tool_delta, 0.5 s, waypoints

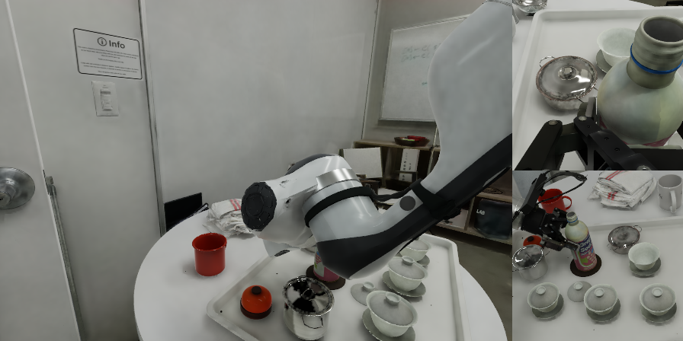R 191 316 556, 55 51 66, 77 -1 -63, 67. Camera 435, 0 26 97, 100 -2 0

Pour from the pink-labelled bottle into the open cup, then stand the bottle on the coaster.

R499501501499497500518
